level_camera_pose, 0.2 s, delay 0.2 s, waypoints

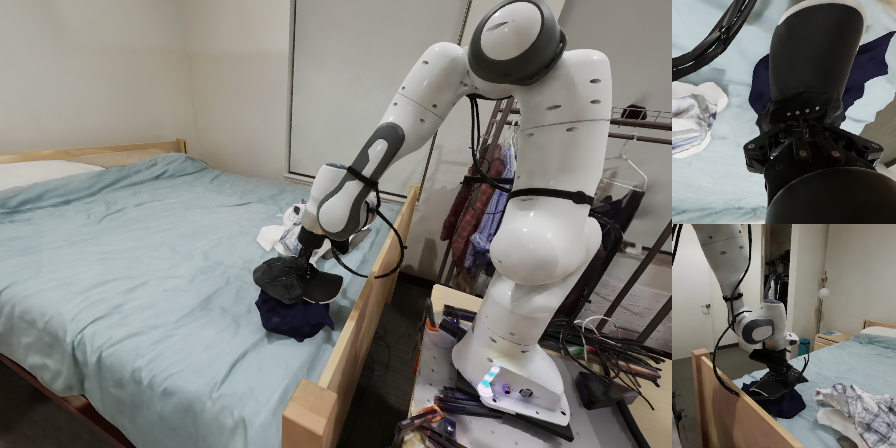R -69 463 633, -26 97 1, -8 -1 -100, 9. Camera 587, 4 41 91, 100 -10 0
R483616408474597501492499400009

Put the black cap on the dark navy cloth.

R484617407475597502492500400000
